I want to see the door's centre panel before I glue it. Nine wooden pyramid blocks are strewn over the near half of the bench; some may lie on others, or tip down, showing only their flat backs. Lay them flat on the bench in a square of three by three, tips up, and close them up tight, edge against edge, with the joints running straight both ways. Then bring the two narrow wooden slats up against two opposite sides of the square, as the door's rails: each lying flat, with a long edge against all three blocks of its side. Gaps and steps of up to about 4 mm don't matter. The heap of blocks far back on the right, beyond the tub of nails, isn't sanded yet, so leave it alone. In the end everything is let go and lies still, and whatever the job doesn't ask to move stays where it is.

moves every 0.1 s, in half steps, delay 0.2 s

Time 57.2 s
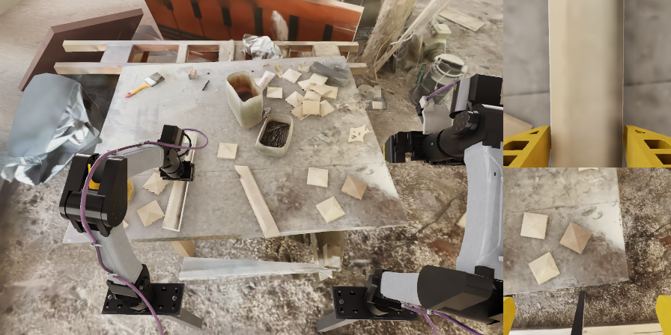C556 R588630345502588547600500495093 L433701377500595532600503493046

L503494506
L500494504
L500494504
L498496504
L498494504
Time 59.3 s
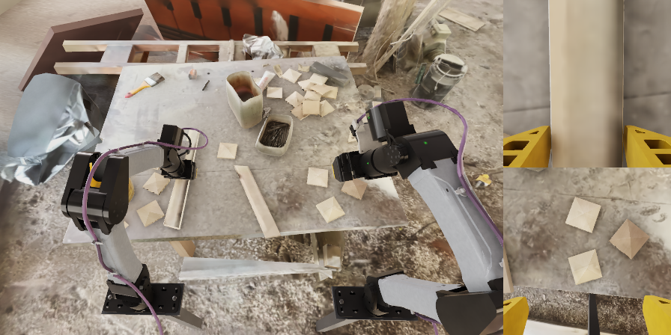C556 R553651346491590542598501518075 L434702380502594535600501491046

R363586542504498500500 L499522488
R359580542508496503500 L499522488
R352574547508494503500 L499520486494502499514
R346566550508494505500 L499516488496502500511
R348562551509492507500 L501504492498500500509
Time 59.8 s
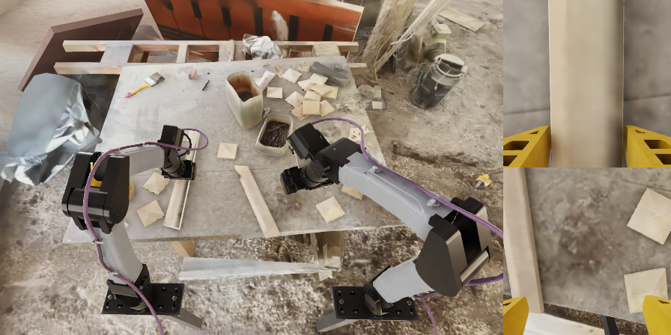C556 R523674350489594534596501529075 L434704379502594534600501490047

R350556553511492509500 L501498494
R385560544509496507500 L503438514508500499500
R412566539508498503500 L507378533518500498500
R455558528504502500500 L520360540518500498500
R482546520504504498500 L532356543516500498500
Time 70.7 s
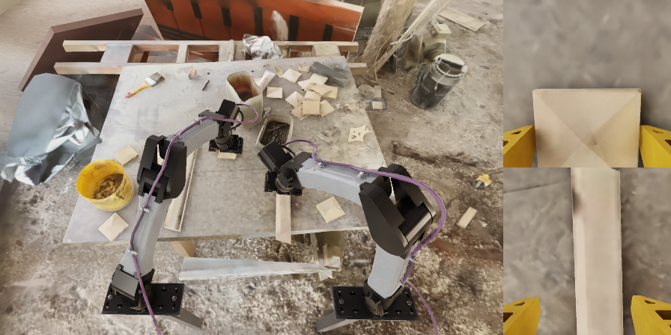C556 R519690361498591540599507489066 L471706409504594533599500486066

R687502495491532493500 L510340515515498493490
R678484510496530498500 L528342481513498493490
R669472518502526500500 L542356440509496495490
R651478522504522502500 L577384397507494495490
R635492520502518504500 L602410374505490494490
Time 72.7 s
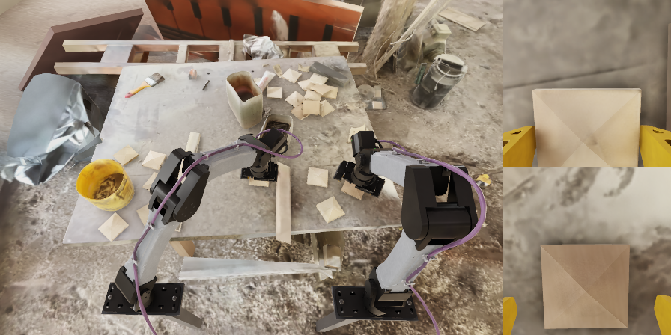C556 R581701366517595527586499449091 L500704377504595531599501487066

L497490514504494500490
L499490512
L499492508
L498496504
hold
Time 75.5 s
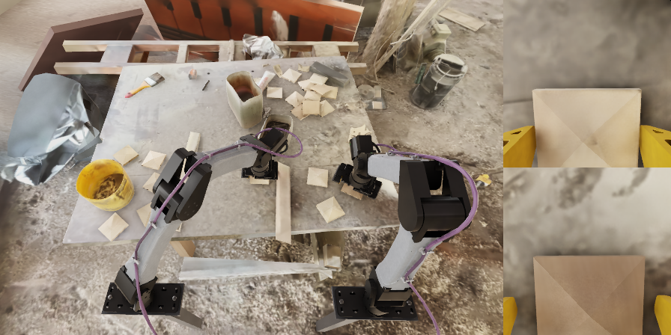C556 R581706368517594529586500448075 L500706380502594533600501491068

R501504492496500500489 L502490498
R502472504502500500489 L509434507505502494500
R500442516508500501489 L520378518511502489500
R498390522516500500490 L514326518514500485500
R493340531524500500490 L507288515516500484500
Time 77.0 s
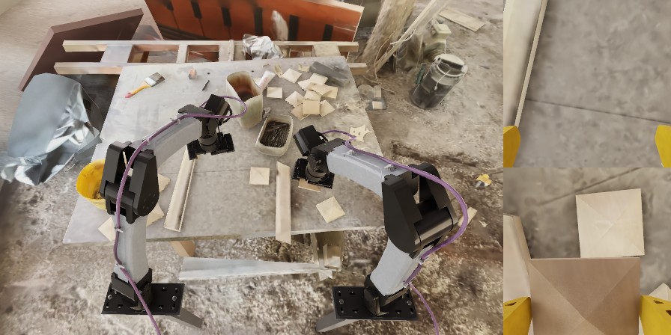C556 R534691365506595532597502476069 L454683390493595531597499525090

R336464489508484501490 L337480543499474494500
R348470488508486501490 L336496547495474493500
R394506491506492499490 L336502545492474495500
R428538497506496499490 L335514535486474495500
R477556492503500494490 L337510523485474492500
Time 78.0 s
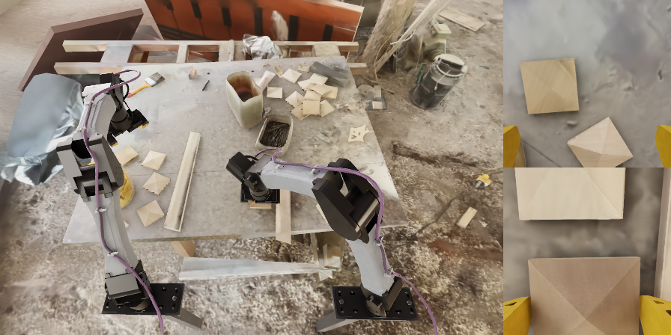C556 R501705357505596528600497494069 L379681410480595526572496569090

R487482511510502503490 L481584474481498488500
R489482509510502501490 L504582476485504490500
R489484509508502501490 L516568480487506491500
R491484509508502501490 L511540493495506493500
R491484509508502503490 L503500514506504499500
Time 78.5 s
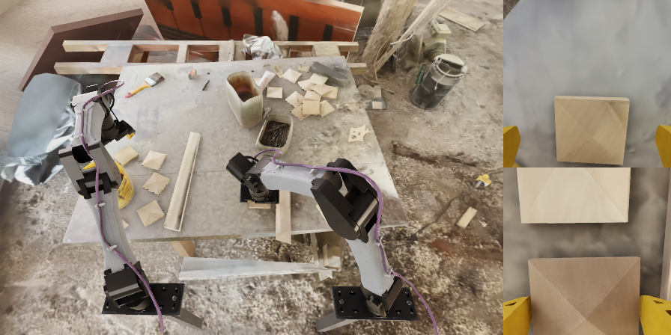C556 R501705357504596529600497493069 L371700405484598510567504574090

R491484507508502503490 L505496513506504499500
R489486507506500503490 L505498507504504496500
R490486503 L508498503502504496500
R492488503 L508494503502504496500
R493488505 L508490505502504496500
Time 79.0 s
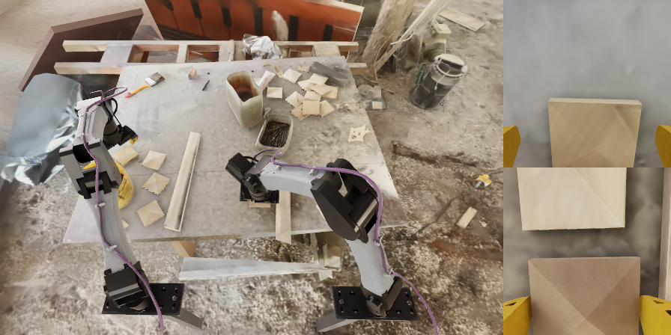C556 R500705358505595531600497492069 L370702406484598512568502574090

R495488506 L506488505
R496490504 L504488502
R498492502 L502488502
R498494502 L500488504
R500494502 L500488504
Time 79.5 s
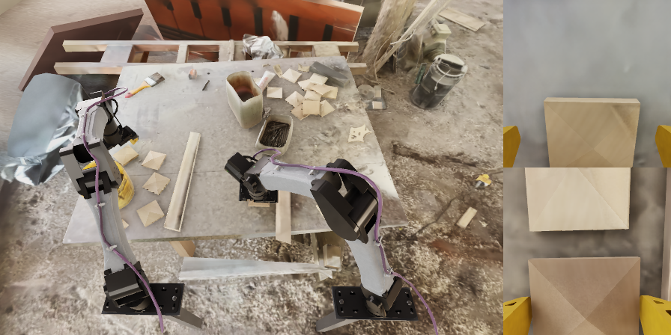C556 R500704358505595532600498492069 L371702406485598512569501573090

R500494500 L500490502
R500496500 L500496498
R500496500 L500500496
R500496500 L500498496
R500496500
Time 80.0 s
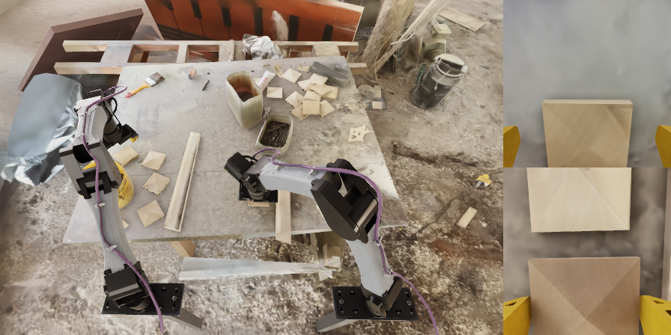C556 R499704358504595532600498492069 L371701407485598514569500573090

R500496500
R500496500
R500496500
R500496500
R500496500
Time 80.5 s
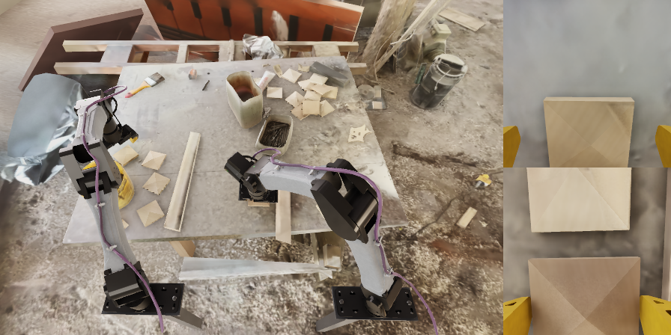C556 R499704359504595532600498492069 L371700407485598513569501573090

hold
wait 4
R499506506 L502500502504502502500
R497510512500502500490 L503500506508502503500
R497514514 L506520499504502502500
R499522512 L508526501502504500500
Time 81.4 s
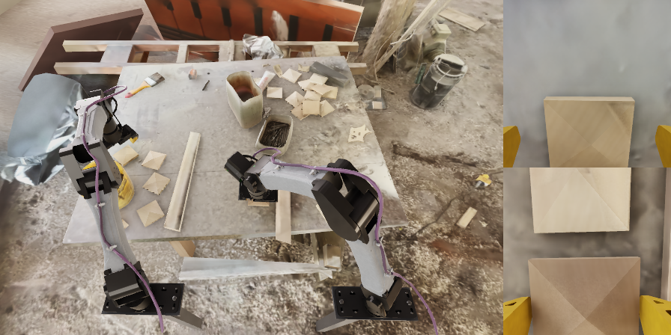C556 R499703359504594533600499492069 L371702406486598512569501573090

R503530508 L505518507504504502500
R503534510 L505510511506504503500
R503534510 L507508509506502503500
R503534508 L507508507506502503500
R503536506 L507508507
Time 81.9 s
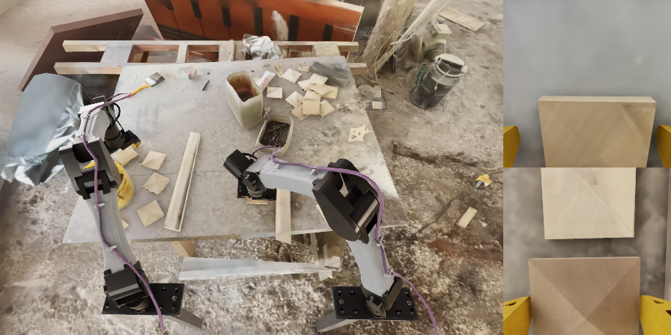C556 R498702360502594534600500492069 L372706404486598511569502572090

R506538505496500496490 L507508507
R506538505496500496490 L507506507
R506538505494500495490 L507506507
R506536503494500495490 L507506507
R504526500 L508506505
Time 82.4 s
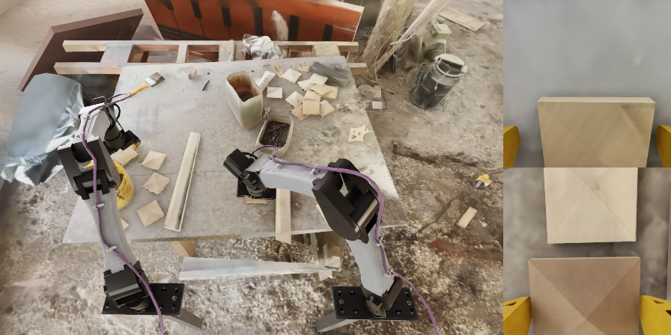C556 R498703361502594534600501492069 L372706405485598513569501572090

R500510500 L506506501
L504506496
R498500500500500500514 L503504494496500498465
R498500498500500500511 L503504494496500498465
R498498498500500500508 L501504494496500498481
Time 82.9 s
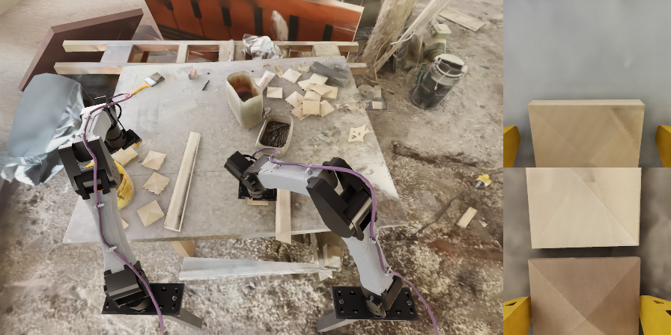C556 R499706361504594533600498492071 L373706406485598515570500572075

R500496498 L498502496498500498488
R489442509505500507500 L493474505502500500488
R476386520511500513500 L490448515508500503488
R506372503509496511500 L492410515510500503490
R545374476506492505500 L499386510510502503490
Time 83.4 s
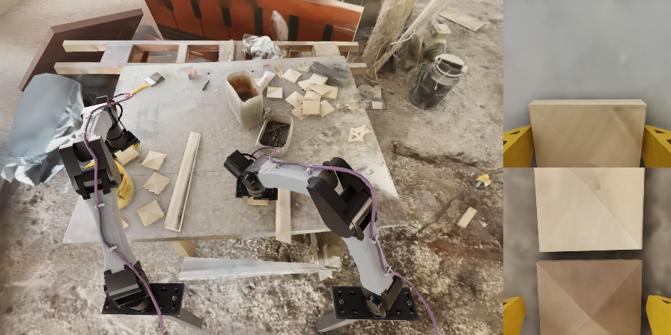C556 R497704363503594534600500492079 L373705406485598515570500571068

R599408458504482500512 L535384492508510503490
R630446453504472498512 L569388477508516503490
R661486444500462496507 L623412462506530503490
R665496445500454496500 L654430466510538503490
R663492444504446498500 L672452470512544503490
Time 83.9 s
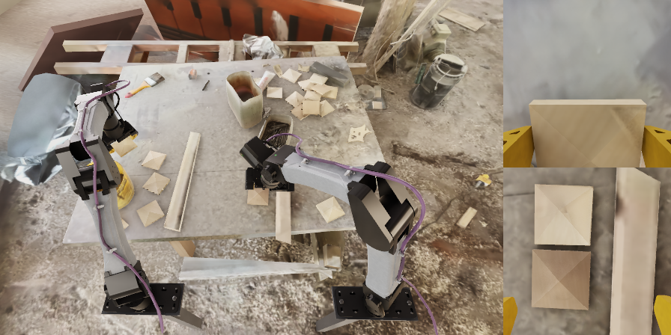C556 R515689358499593537600502500091 L381690404485597517574500567068

R654486446506442501500 L671466480514546501490
R638490452508440501500 L667472481514544501490
R623496454508440501500 L663470479514542499490
R580522470506446501500 L665466477514542497490
R544542482506454503500 L667464477514542497490
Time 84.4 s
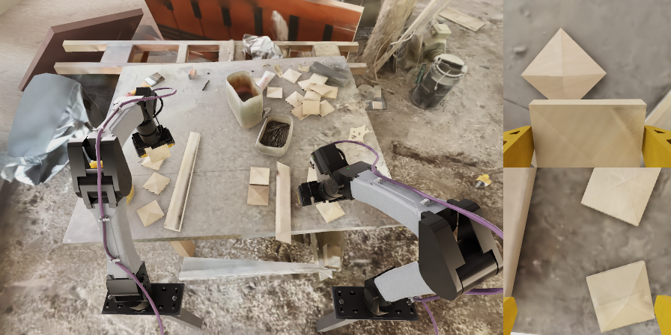C556 R552689349494593535598498522091 L419688393491598518592501540068

R505554488500464504500 L669462481515542495490
R489556489495474506500 L671462481515540495490
R487546491493484505500 L673470484513540495490
R487534487495492506500 L674476488511538495490
R489520489497496506500 L649500499509530495490
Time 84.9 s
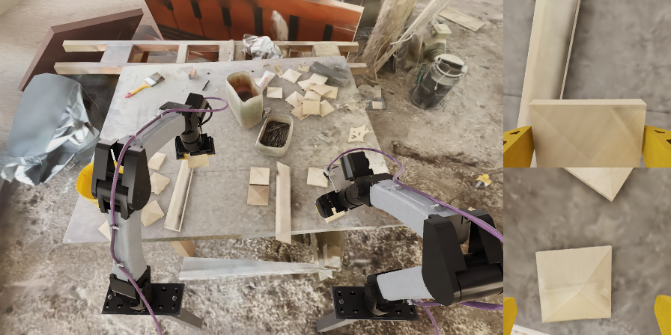C556 R559698346490595530592497539091 L455686386498598521600500508068

R489512489499496508500 L620542502502522498490
R491510487497496508500 L559598492492510503490
R491510487497496506500 L519622492489502505490
R491510485497498506500 L500596500496498504490
R491510487497498506500 L497570506
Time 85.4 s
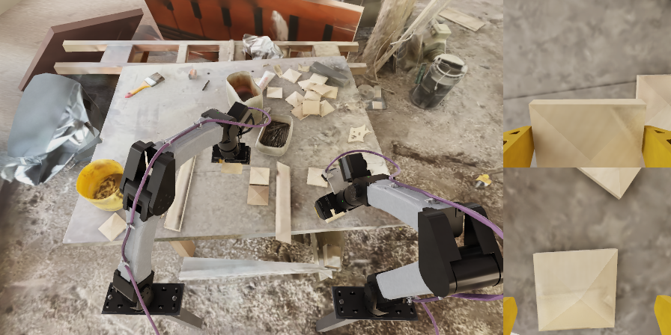C556 R559699347489595530592498540091 L478691382503598521599500489068

R491508487497498506500 L502538516
R493502493 L502522518504496496490
R496498498 L500518516
L497518512
L497518510
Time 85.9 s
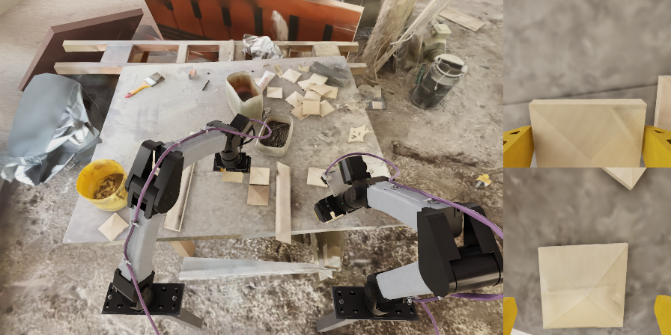C556 R558701345487595528591501541091 L478700381502598520599500489068

L497518510
L497516508
L497510506
L497502506
L497498506
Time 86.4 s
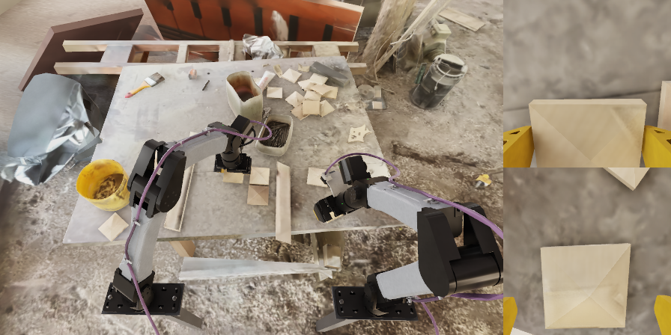C556 R558701345486595528591501541091 L478703382502598519599501489068

L496498504
hold
hold
hold
hold
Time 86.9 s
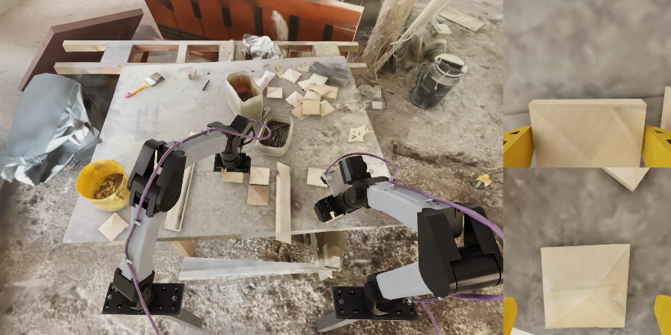C556 R558700345486595529591501541091 L478703382502598520600500490068

hold
R500512504502502500500 L502504500
R497524510504502500500 L504510500
R497530508502504500500 L504514500
R497534506498504498500 L504518500
R498534504 L502518498
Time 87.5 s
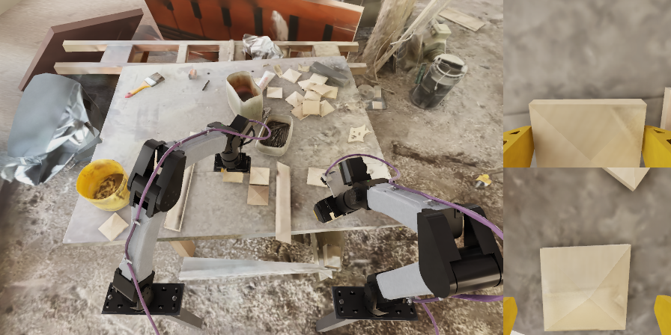C556 R557702345486594531591500541091 L478703383502598520600500491068

R498532502 L502518498
R500528502 L502514496
R498524502 L500512496
R498520502 L500510496
R498518500 L500510496
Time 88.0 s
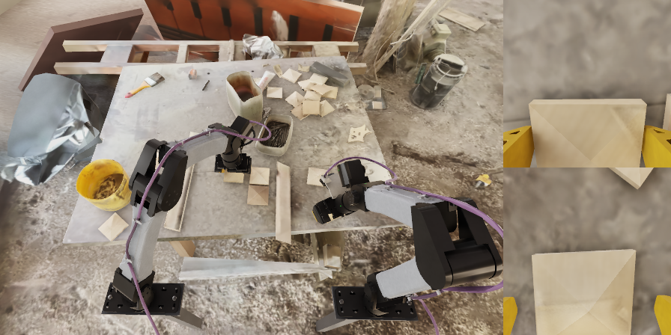C556 R557705346486594530591501540091 L478704383502598520600500491068

R498518500 L501508494
R498518498 L500506496
R498518496 L500504496
R500512496
R502506498
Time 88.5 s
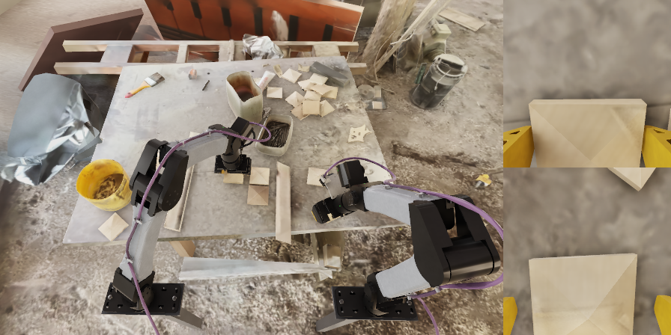C556 R557706346486594530592501540091 L478706383502598520600500491068

R502506498
R502506498498500498464 L502500500500500500514
R502504498498500500464 L502500500500500500511
R501502494498500500480 L500496500500500500508
R501502492496500500489 L500494502
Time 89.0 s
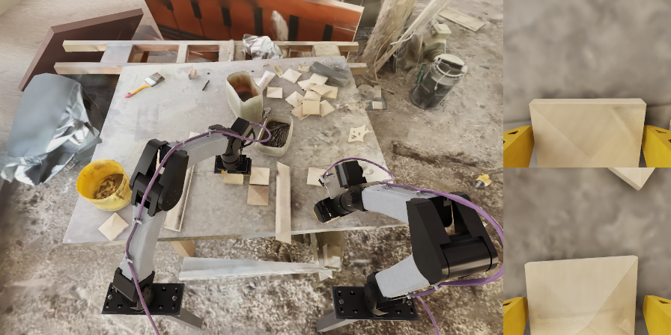C556 R557706347487594531592500539067 L478706383502598520600500491080

R497470508504500502489 L509440515506500497500
R496436522512500503489 L517388526515500491500
R491392525516500504490 L501350530517500490500
R487348531521500506490 L477330524519502490500
R454358521519508508490 L419370510511506495512
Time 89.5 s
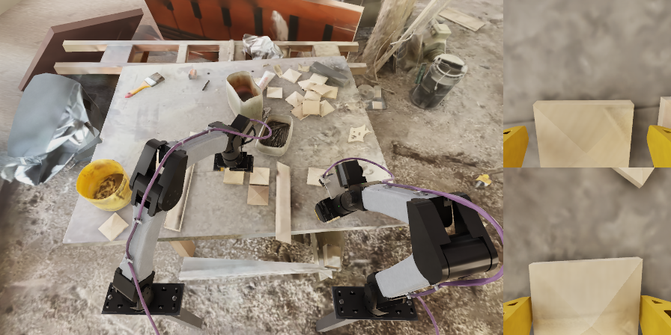C556 R557704347487594531592500539067 L480700386504597523600498491079

R426394498507514507490 L368414508504510500512
R382462474488528503490 L328454514499514506507
R361504467478542500490 L315478517495520508500
R346508476482554500490 L324474526499528506500
R345496484488562501490 L332458535504532504500
